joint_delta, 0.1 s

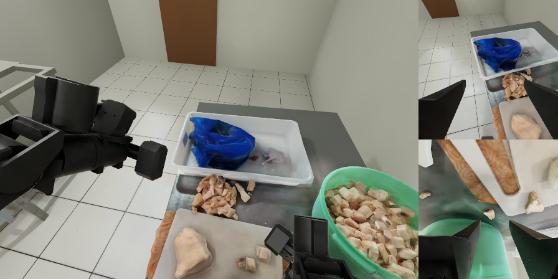R joints 15 91 48 -17 19 -150, 365 -194 59, 54 -20 -82, 35 94 0, 43. L joints -1 70 74 -44 1 -1, 354 223 293, 78 -2 -63, -1 -100 1, 86. Camera 143 -25 605, 65 28 -71, 40 -92 0

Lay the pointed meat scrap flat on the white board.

R480516487541499476501
